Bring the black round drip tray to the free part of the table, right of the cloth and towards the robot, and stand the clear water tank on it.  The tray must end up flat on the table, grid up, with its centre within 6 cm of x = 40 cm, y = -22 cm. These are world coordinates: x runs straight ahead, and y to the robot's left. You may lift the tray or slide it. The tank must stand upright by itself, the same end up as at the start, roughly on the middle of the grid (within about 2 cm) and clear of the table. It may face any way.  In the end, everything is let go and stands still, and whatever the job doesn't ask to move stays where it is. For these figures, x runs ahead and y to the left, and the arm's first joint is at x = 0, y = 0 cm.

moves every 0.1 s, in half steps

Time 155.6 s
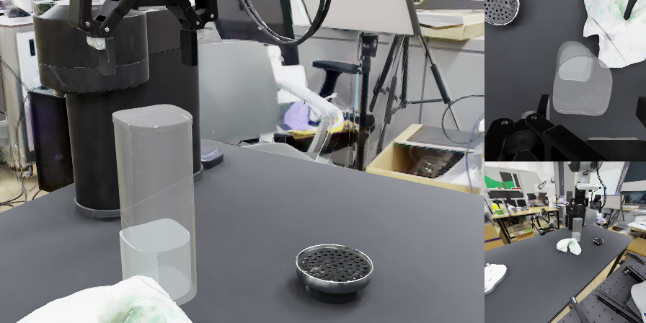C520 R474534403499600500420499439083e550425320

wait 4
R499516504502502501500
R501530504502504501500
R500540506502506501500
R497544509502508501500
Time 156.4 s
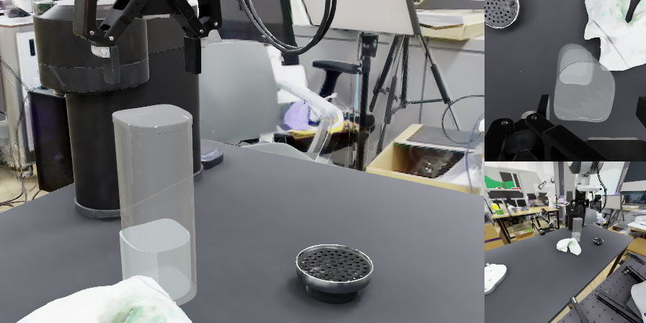C520 R475536402500600499420499440083e550424320

R494542511502508501500
R491532512502508501500
R489528513502508501500
R489526513502508501500
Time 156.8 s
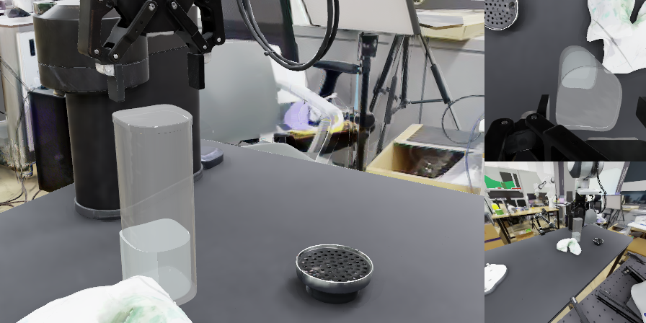C520 R476540402500600499420500440083e549425321

R489528513501510503500
R490530511501510503500
R490530511501510503500
R488524510501510503500
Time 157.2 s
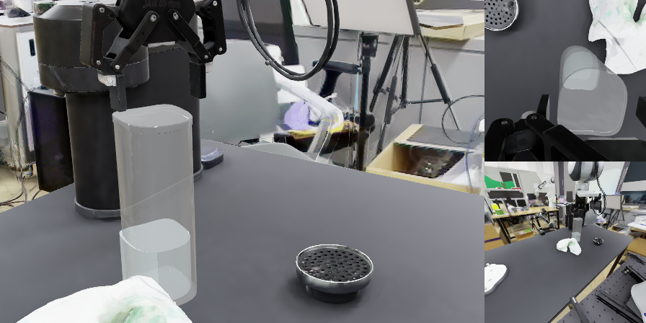C520 R476543403500600500419500441083e548426322

R486518510501508503500
R486514510501508503500
R486512508501508503500
R486510508501508503500
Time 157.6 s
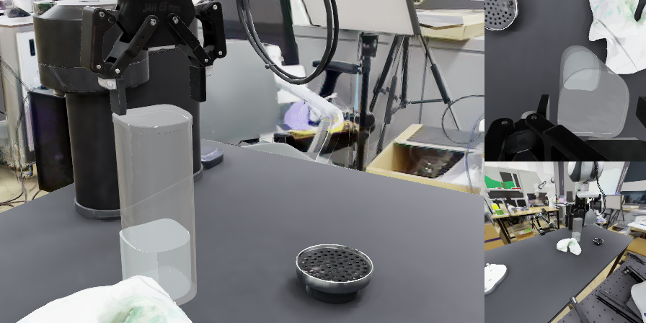C520 R476543403500600500419500441083e548426322

R486510508501508503500
R489510507499506502500
R490508505
R490504503
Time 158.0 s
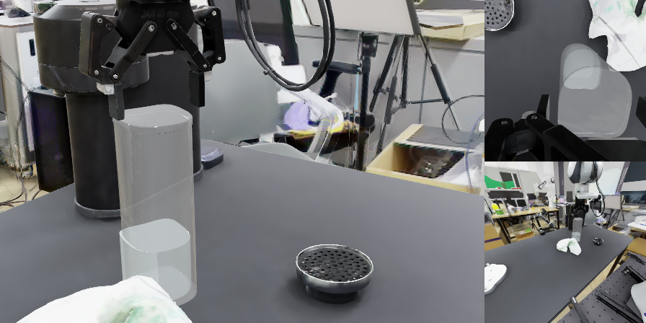C520 R476545403500600500417500444083e547426323

R492498504
R493496502
R495496502
R497498501
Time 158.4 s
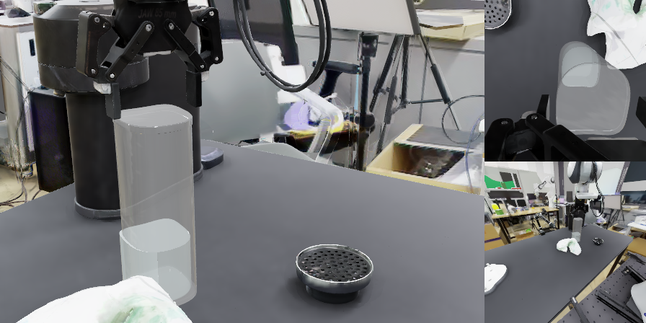C520 R475545404499600500417499444083e547426323

hold
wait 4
R501498496
R501504496
R501510496
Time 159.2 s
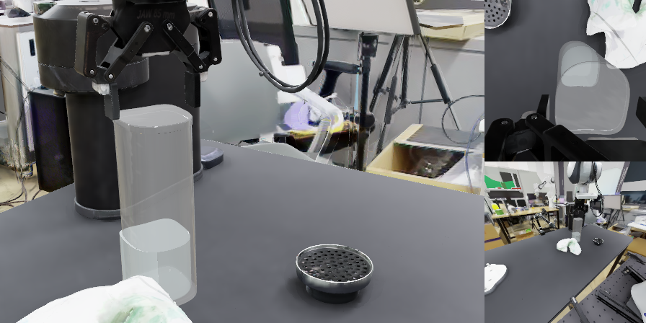C520 R475545404499600500417499444083e546427324

R503510499
R503516499
R502518501
R500516500
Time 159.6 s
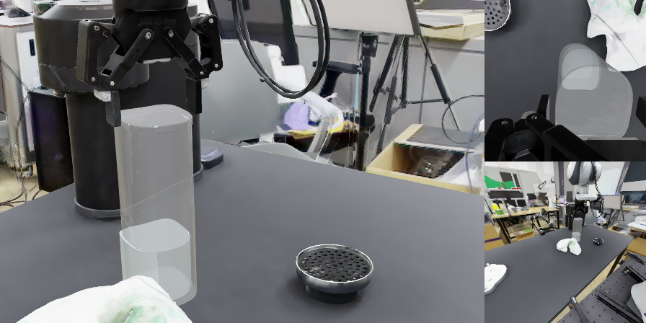C520 R475547404500600499417500444083e545427324

R499516502
R497518501
R497516503
R497518503
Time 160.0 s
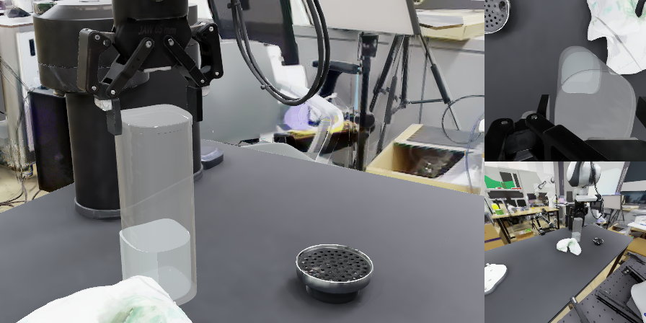C520 R475549403501600498417500444083e545428325

R499520504
R499516504
R499518502
R500520500
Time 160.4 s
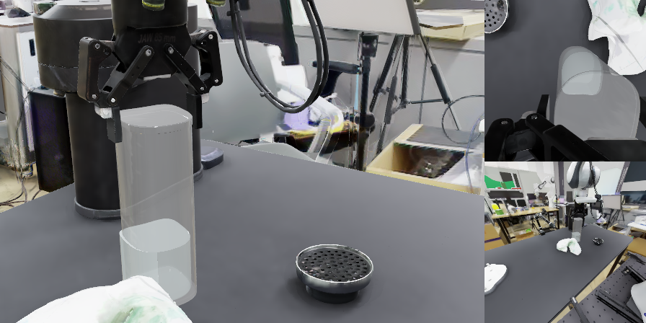C520 R475551403501600498417500444083e544428326

R500518500
R500514500
R502510501
R503506499
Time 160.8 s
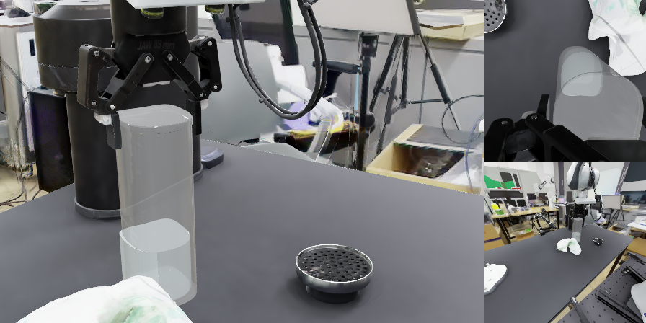C520 R475552403501600498417500445083e543429326

R503504499
R503504499
R503504497
R504502495
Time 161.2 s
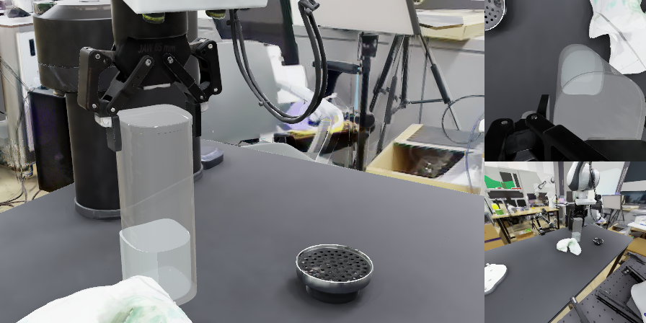C520 R475553404500600500417500444083e543429326

R503498497
R503496497
R501494496
R503494497
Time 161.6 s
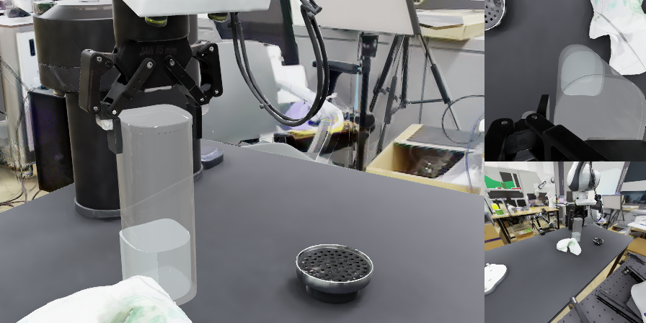C520 R475554404499600500417499444083e543429326

R501494498
R501496498
hold
hold
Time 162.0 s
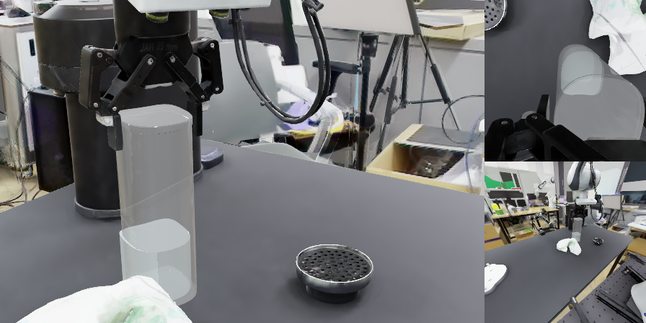C520 R475553403499600500417499444083e544428326

hold
hold
R500502500500500500460
R500500500500500500460
R500500500500500500460
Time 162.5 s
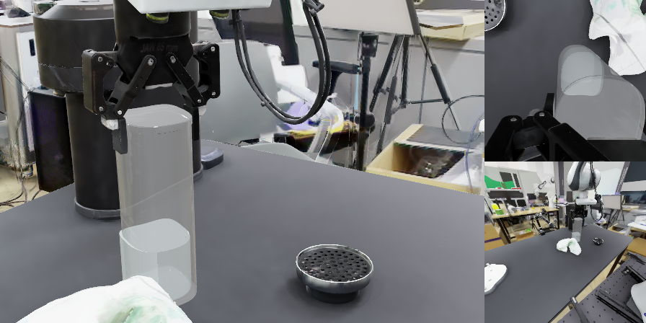C520 R475553403499600500417499444074e544428326

R500500500500500500460
R500500500500500500460
R500500500500500500460
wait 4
R506474502
R512448502
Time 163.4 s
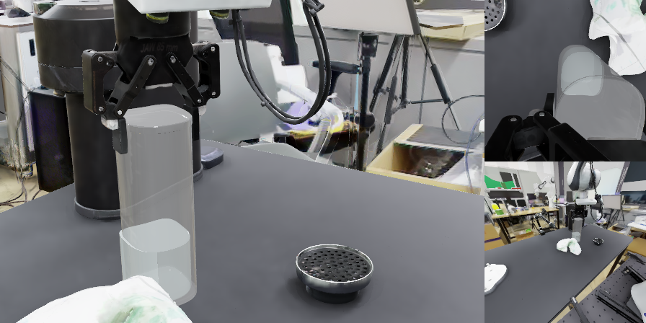C520 R475553403499600500417499444074e544428325

R531414503
R549384505
R570386506
R585404507
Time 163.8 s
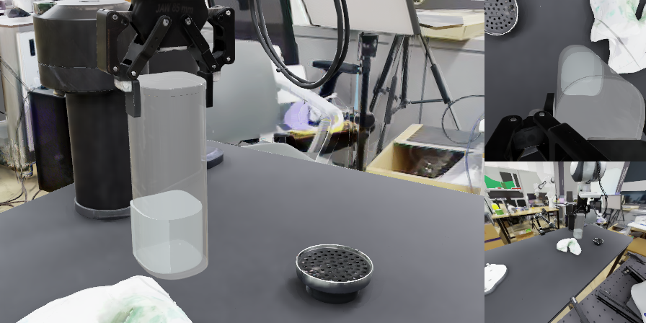C520 R480542404498600499417498444074e550425322

R596436505
R600462505
R600476505504498495490
R600480507504498495490
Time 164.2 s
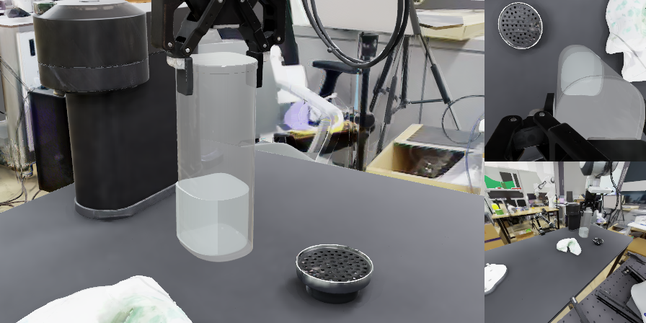C520 R494538404498600498417497444074e558422317

R597478508504498495490
R597474510505498498490
R596472512505498498490
R593472513507498498490
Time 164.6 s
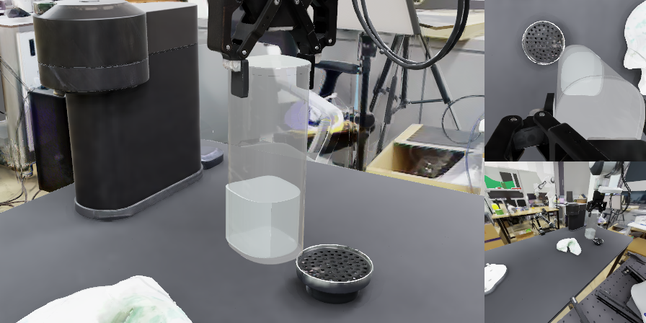C520 R506539404499600497417497444074e563421314

R568472512507498498490
R560476511507498498490
R553478513507498498490
R552480515507498498490
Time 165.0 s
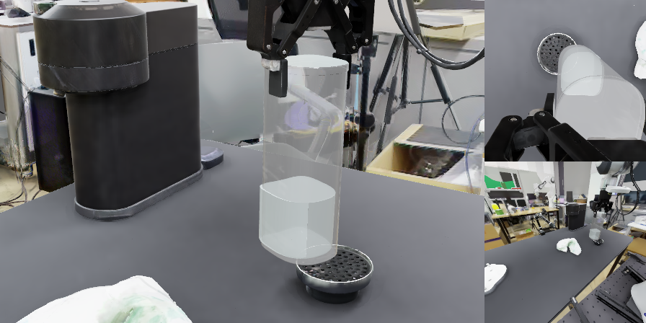C520 R516539404498600496417497444074e567420312

R544480518507498498490
R538484518509498499490
R531486520510500497490
R527488518510500497490
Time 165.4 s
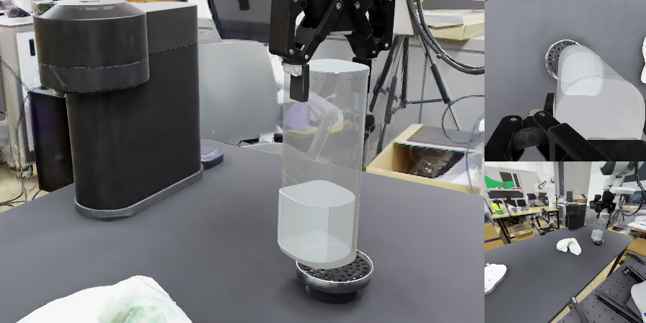C520 R521540404498600496417497444074e569420311

R527486520509498499490
R527486520509498499490
R526486522509498499490
R526486522509500499490
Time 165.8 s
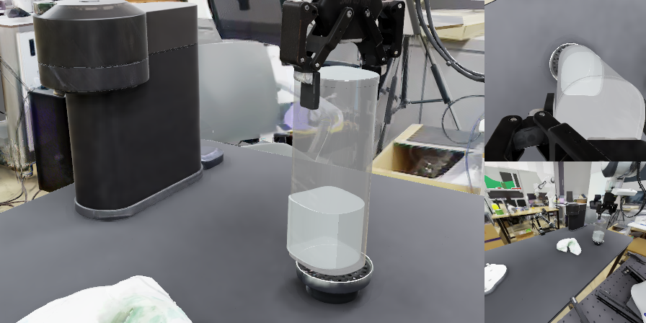C520 R523542404498600496417497444074e569420311

R520482520509500499490
R516478521509500499490
R510476521509498499490
R510474521509498499490
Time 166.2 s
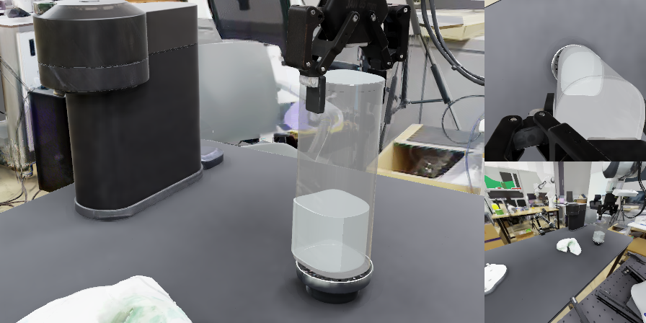C520 R525543404498600497417497444074e569420311

R510474521507498498490
R506476517507500498490
R504482512
R499490508
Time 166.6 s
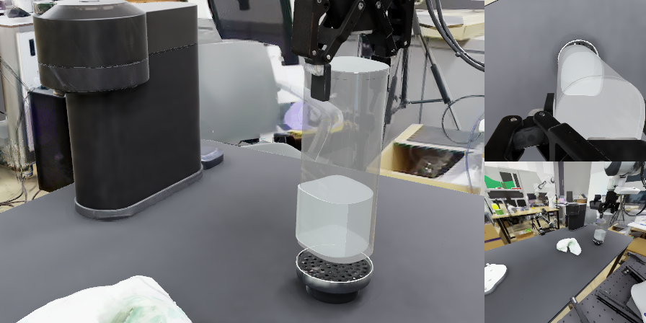C520 R526540406499600500418499443074e571420309

R499498504
R497502503
R497504501
R497504501
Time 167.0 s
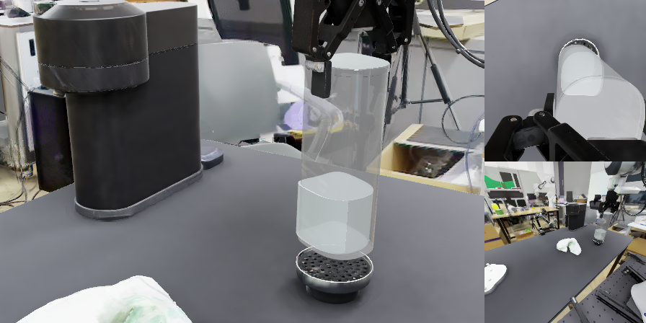C520 R526539406499600501417499444074e571420309

R496508501
R492514497
R492516497
R492520497
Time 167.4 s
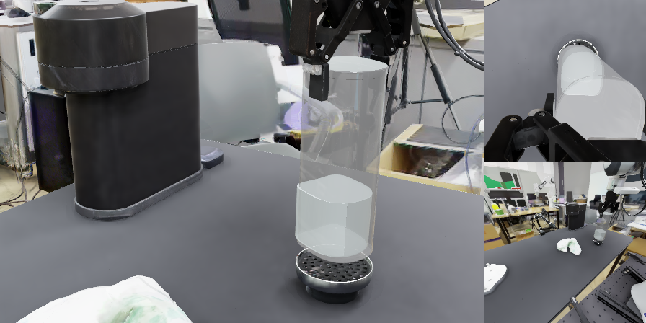C520 R526540406499600500417499444074e571420309

R494522498
R494520498
R496522499
R497522497
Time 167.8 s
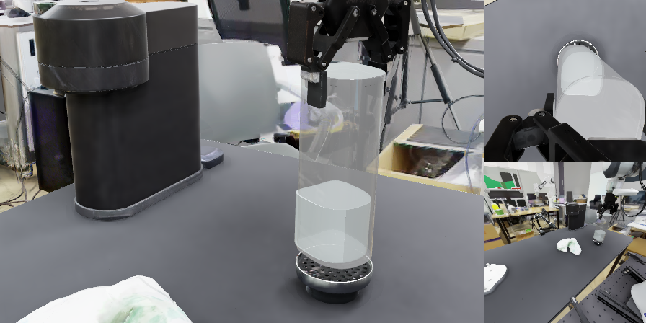C520 R525542406500600500417500444074e570420310

R497520497
R497520497
R497518497
R497518497
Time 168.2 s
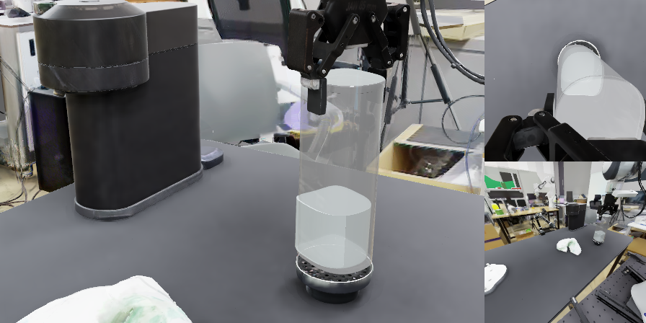C520 R525543406500600500417500444074e569420311

R495516496
R495514496
R495512496
R498512495
R498512495
R498512495
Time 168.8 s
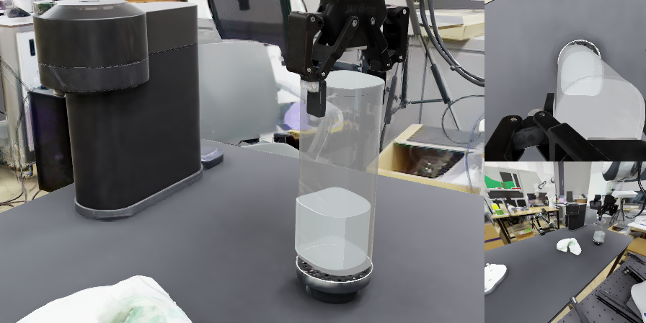C520 R525544406500600501417500444074e569420311

R498510495
R498510495
R500500500500500500490
hold
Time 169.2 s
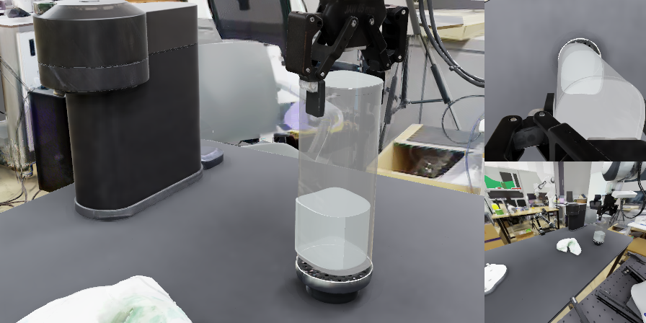C520 R525544406500600501417500444074e569420311

hold
hold
R500500500500500500514
R500500500500500500510
R500500500500500500510
